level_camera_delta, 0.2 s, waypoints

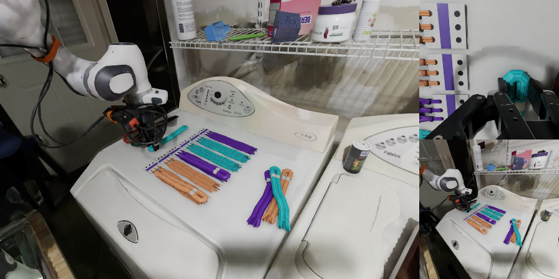R -241 431 608, 0 100 0, -77 0 64, 30. Camera 446, -5 57 82, 100 8 0

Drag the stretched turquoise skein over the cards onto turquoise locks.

R530450510500464500470
